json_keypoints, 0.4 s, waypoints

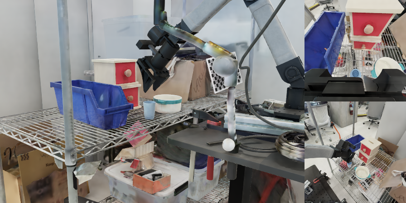R 497 98 117, 69 6 -73, 8 -100 -1, 56. Camera -223 885 283, 66 -73 -20, -74 -67 0
{"arm": {"points": [414.5, 90.5, 204.1, 493.8, 135.4, 117.3, 499.9, 59.9, 116.9]}}

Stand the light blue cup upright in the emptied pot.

{"arm": {"points": [424.0, 91.3, 136.3, 498.0, 143.1, 44.6, 504.5, 50.1, 44.8]}}
